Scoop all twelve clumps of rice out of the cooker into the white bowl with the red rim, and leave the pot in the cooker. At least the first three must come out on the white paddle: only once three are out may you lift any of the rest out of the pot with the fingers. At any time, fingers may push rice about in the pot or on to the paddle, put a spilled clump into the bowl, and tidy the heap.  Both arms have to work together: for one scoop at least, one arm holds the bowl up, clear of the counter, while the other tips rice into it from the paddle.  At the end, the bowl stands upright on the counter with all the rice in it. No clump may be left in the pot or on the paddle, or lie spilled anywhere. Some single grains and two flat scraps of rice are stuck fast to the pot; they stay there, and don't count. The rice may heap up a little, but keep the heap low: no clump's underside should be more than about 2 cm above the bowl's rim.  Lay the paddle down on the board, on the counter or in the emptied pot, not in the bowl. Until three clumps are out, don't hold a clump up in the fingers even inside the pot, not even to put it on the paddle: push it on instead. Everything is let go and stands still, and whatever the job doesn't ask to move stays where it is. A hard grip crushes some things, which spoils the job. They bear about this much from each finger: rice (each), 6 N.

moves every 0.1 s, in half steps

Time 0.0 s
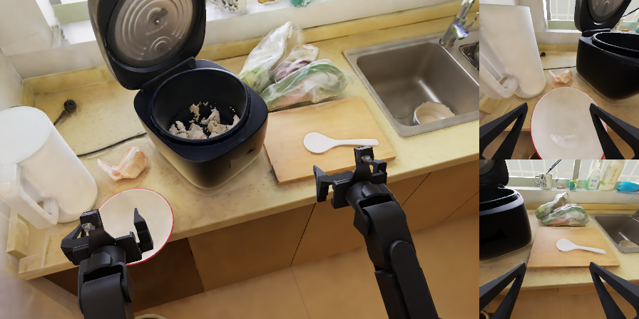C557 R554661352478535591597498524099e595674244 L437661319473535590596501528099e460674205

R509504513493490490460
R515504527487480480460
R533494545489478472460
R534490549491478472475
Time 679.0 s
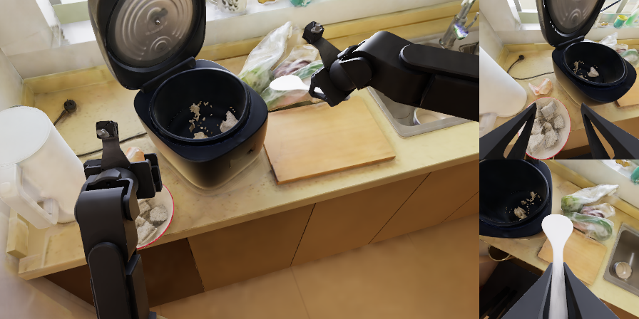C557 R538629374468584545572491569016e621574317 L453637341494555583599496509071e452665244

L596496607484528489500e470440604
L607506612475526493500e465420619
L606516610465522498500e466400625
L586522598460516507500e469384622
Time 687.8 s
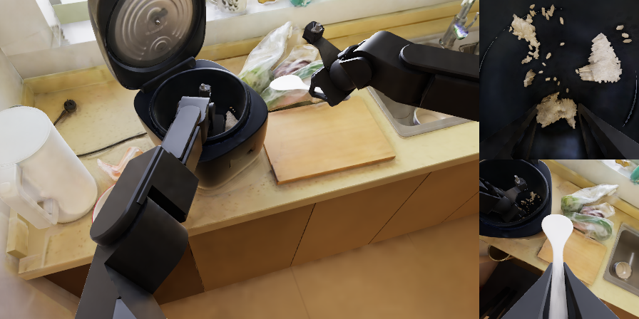C557 R539629374468584545572491569016e621574317 L479683383502596528600500493061e460614296

L500500500500500500505
hold
hold
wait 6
L500500500500500500495
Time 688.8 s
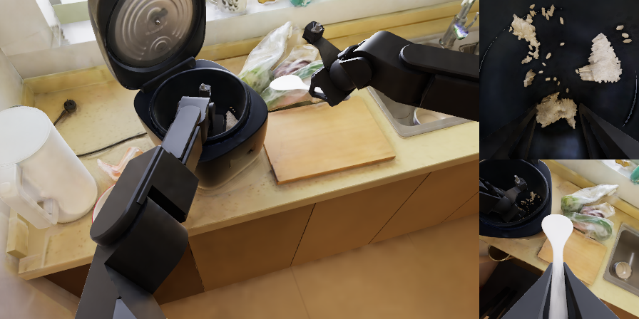C557 R539629374468584545572491569016e621574317 L479683383502596528600500493064e460614296

L500500500500500500495
L500500500500500500495
hold
hold
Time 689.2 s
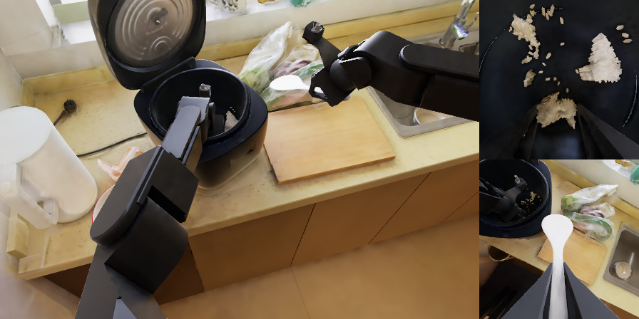C557 R539629374468584545572491569016e621574317 L479683383502596528600500493058e460614296

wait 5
L500500500501500498505
L500500500500500500505
hold
hold
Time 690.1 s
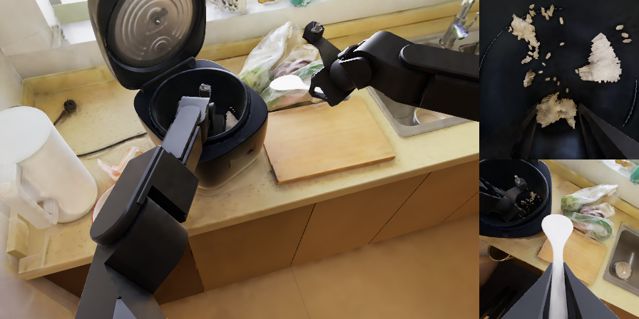C557 R539629374468584545572491569016e621574317 L479683383502596528600500493062e460614296

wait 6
L500500500500500500495
L500500500500500500495
L500500500501500498495
hold
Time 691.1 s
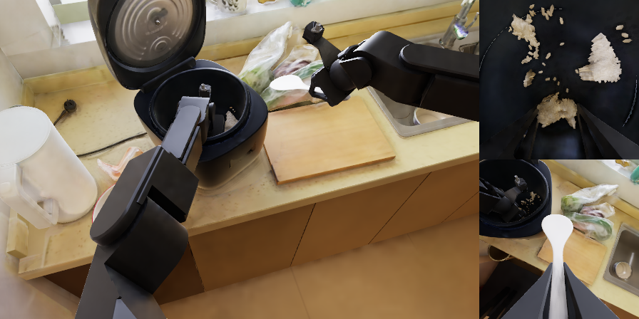C557 R539629374468584545572491569016e621574317 L479683383502596528600500493057e460614296

hold
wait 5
L500500500500500500505
L500500500500500500505
hold
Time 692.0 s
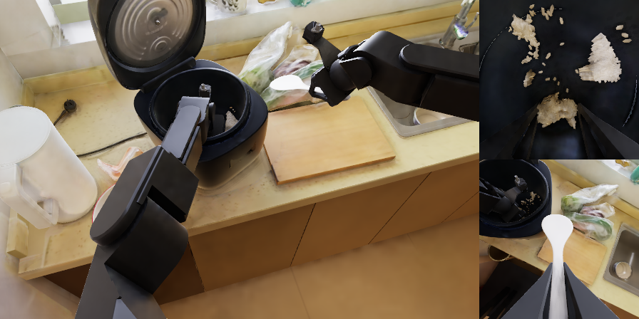C557 R539629374468584545572491569016e621574317 L479683383502596528600500493060e460614296

hold
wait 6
L500500500500500500495
L500500500500500500495
hold
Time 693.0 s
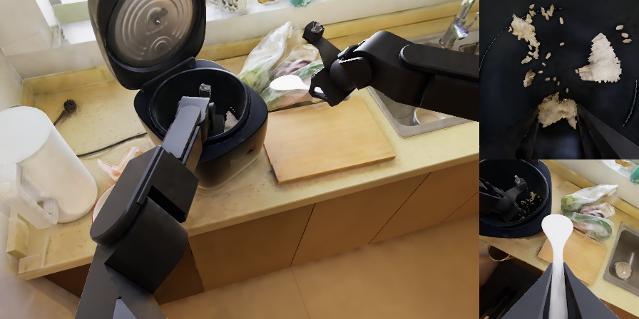C557 R539629374468584545572491569016e621574317 L479683383502596528600500493055e460614296

hold
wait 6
L500500500500500500505
L500500500500500500505
hold
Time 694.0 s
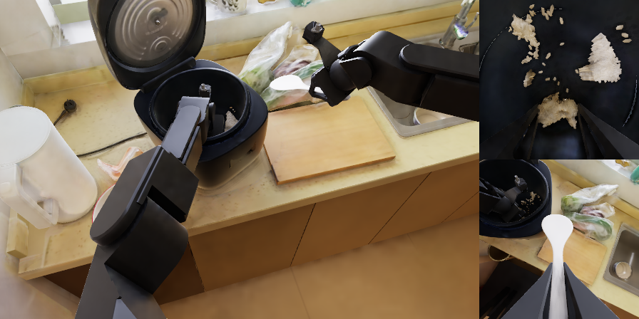C557 R539629374468584545572491569016e621574317 L479683383502596528600500493059e460614296

hold
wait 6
L500500500500500500495
L500500500500500500495
hold
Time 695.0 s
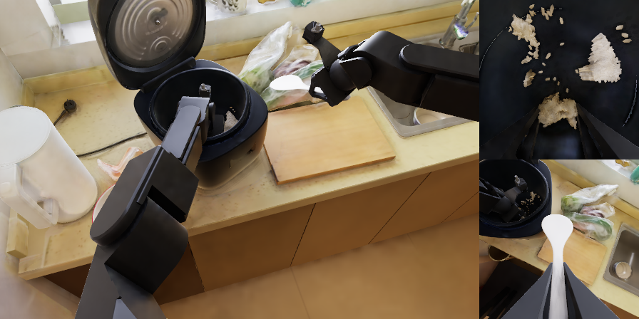C557 R539629374468584545572491569016e621574317 L479683383502596528600500493054e460614296

hold
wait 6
L500500500500500500505
L500500500500500500505
hold
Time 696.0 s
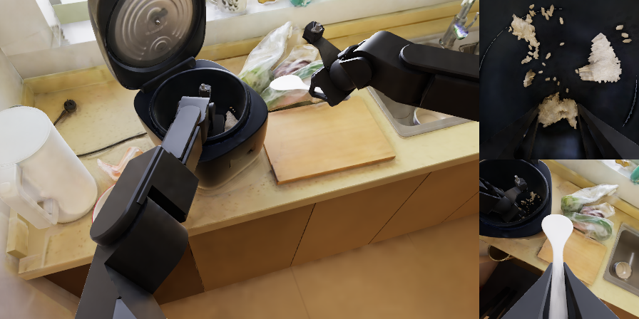C557 R539629374468584545572491569016e621574317 L479683383502596528600500493057e460614296

hold
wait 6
L500500500500500500495
L500500500500500500495
L500500500500500500495
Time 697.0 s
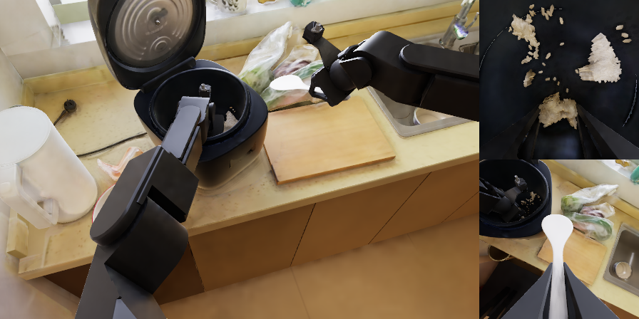C557 R539629374468584545572491569016e621574317 L479683383502596528600500493053e460614296

hold
hold
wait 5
L500500500500500500506
L500500500500500500506
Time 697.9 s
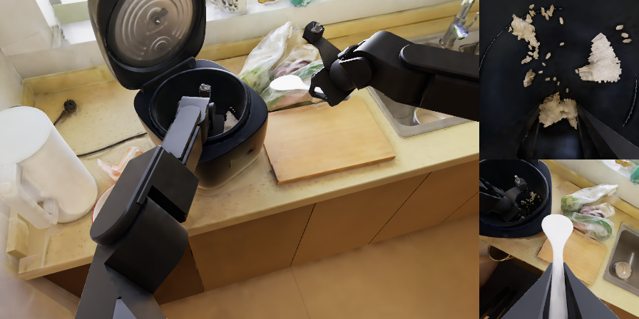C557 R539629374468584545572491569016e621574317 L479683383502596528600500493055e460614296

hold
hold
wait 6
L500500500500500500495
L500500500500500500495
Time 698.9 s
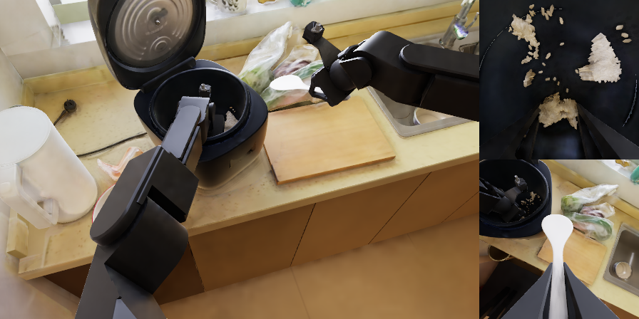C557 R539629374468584545572491569016e621574317 L479683383502596528600500493055e460614296

L500500500500500500495
hold
hold
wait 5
L500500500500500500505
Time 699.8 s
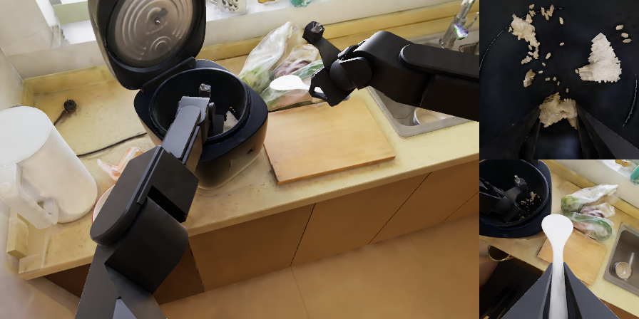C557 R539629374468584545572491569016e621574317 L479683383502596528600500493051e460614296

L500500500500500500505
hold
hold
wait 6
L500500500500500500495
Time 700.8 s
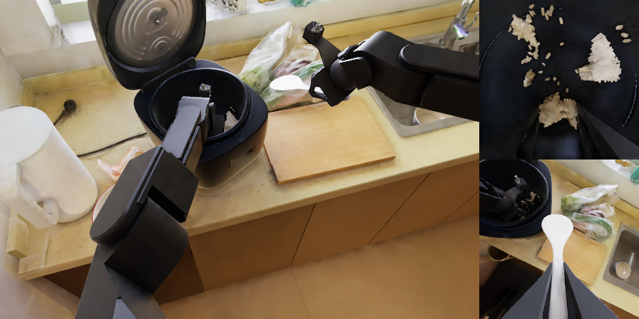C557 R539629374468584545572491569016e621574317 L479683383502596528600500493054e460614296

L500500500500500500495
hold
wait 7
L500496500
L500492500
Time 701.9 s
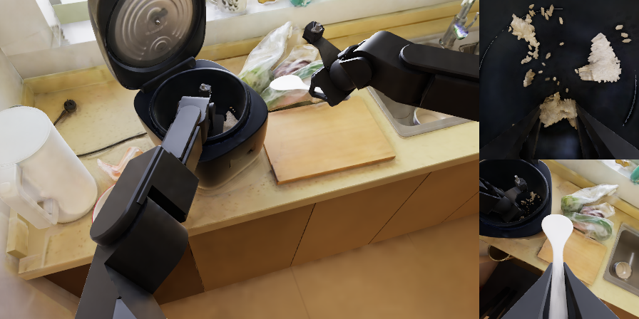C557 R539629374468584545572491569016e621574317 L479682382502596527600500493050e460614296

L499484502
L496480501
L491474502
L491468504
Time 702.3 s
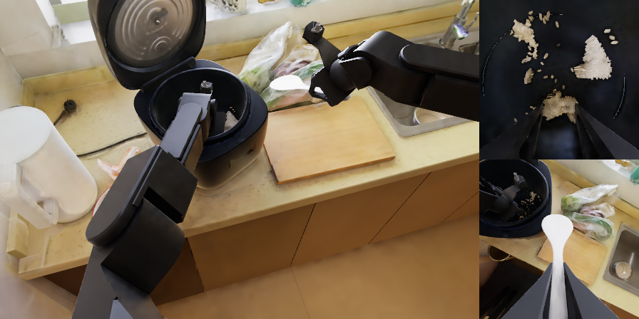C557 R539629374468584545572491569016e621574317 L480680382502596527600500493050e459614296

L493464504
L492460506
L492470506
L490484505
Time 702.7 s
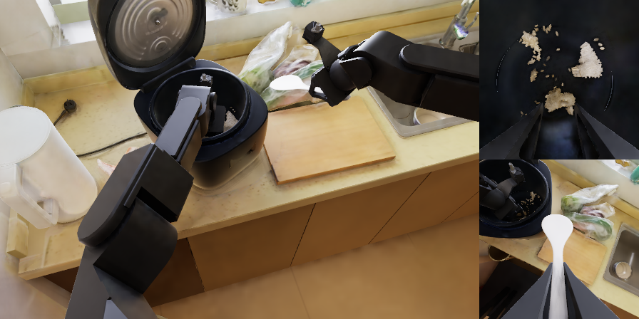C557 R539629374468584545572491569016e621574317 L480675382502596527600500492050e457614295

L491494504
L491494504
L491494502
L491494504
L491496502
L493496502
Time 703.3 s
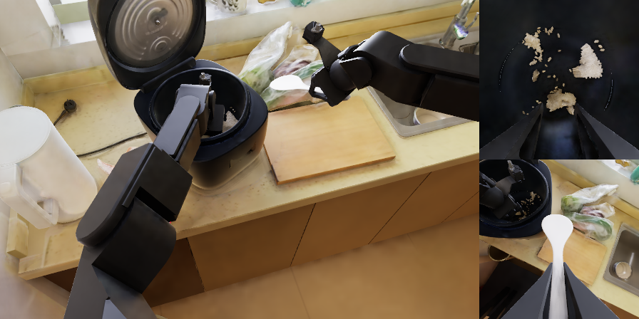C557 R539629374468584545572491569016e621574317 L479674382502596528600500493050e456613295

L496500501
hold
hold
hold
L502502499500498500523
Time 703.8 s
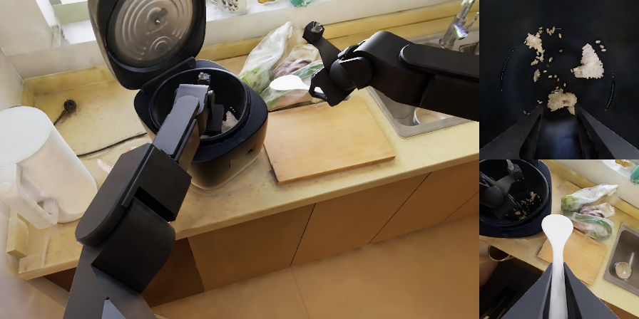C557 R539629374468584545572491569016e621574317 L479674382502596528600500493054e456613295

L506504500500500500523
L509508498500502500514
L507512498
L509518498
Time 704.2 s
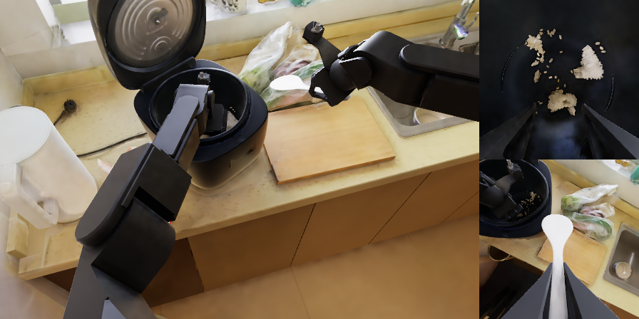C557 R539629374468584545572491569016e621574317 L479674383502596529600500493071e456613295

L507522496
L506524493
L514516496
L514514496
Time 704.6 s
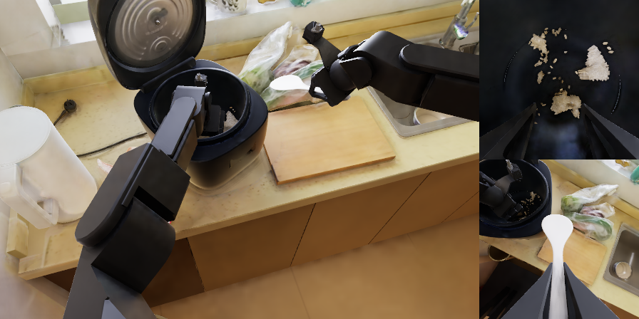C557 R539629374468584545572491569016e621574317 L477675383501596529600500494071e456613295

L518512495
L520510495
L522510496
L522510496
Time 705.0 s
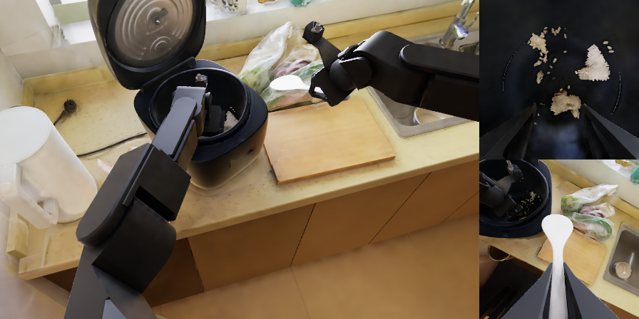C557 R539629374468584545572491569016e621574317 L478676383502596529600500494071e456613295

L516510496
L507508496
L501506496
hold
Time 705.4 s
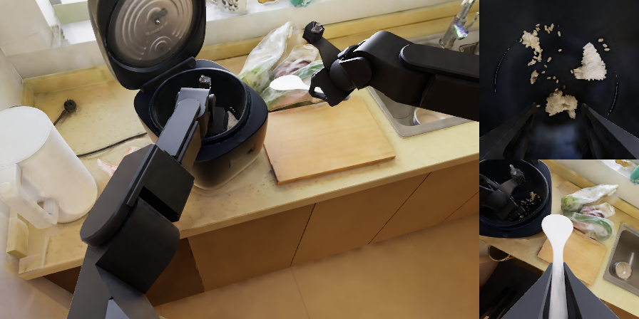C557 R539629374468584545572491569016e621574317 L479676383502596528600500493071e457614296

hold
hold
L500506500
L500512500
L501516498
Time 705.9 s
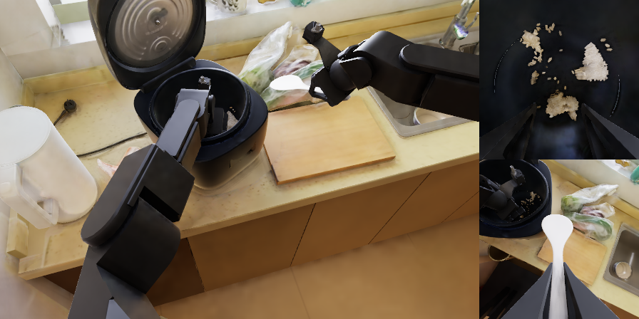C557 R539629374468584545572491569016e621574317 L479678383502596528600500493071e458614296

L502516499
L502516499
L500510500
L501510498
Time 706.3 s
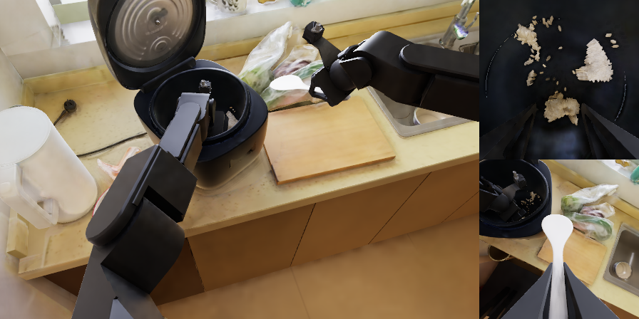C557 R539629374468584545572491569016e621574317 L479680383502596528600500493071e459614296

L500510500
L502508499
L501508498
L502506501
